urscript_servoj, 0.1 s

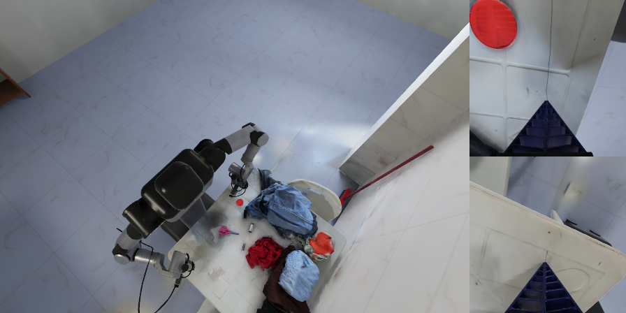R joints 7 -38 16 -122 -32 91 2, 177 -267 28, 0 -1 -100, -90 -44 0, 0. L joints -41 84 -100 -131 25 49 82, 105 326 30, -1 0 -100, -98 -17 1, 0. Camera 440 -126 1597, -29 35 -89, 77 64 0
servoj([0.1206, -0.6590, 0.2773, -2.1312, -0.5589, 1.5883, 0.0351]) # right
rq_move(254) # right
servoj([-0.7099, 1.4645, -1.7433, -2.2842, 0.4403, 0.8615, 1.4295]) # left
rq_move(254) # left

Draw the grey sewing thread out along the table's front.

servoj([0.2126, -0.6651, 0.2551, -2.1866, -0.5494, 1.5592, 0.0650]) # right
rq_move(255) # right
servoj([-0.7082, 1.5387, -1.7692, -2.2378, 0.4480, 0.7489, 1.5102]) # left
rq_move(255) # left
